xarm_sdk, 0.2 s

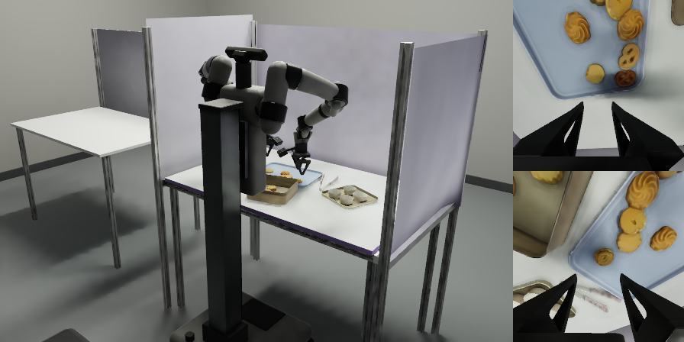R 423 -6 69, 1 0 -100, 67 74 1, 69. L 446 230 86, 0 -1 -100, -100 8 0, 45. Base. Camera -1311 -1150 819, 73 59 -34, 63 -78 0
right.set_servo_cartesian([422.7, -6.0, 68.8, 179.7, 0.4, 137.7])
right.set_gripper_position(652)
left.set_servo_cartesian([445.8, 229.7, 85.9, 180.0, -0.4, -94.8])
left.set_gripper_position(425)
base.move(0.0, 0.0, 0.0)

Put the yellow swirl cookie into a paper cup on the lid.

right.set_servo_cartesian([424.3, 3.3, 68.6, 179.6, 0.3, 137.7])
right.set_gripper_position(655)
left.set_servo_cartesian([445.1, 230.9, 85.4, 180.0, -0.4, -94.9])
left.set_gripper_position(438)
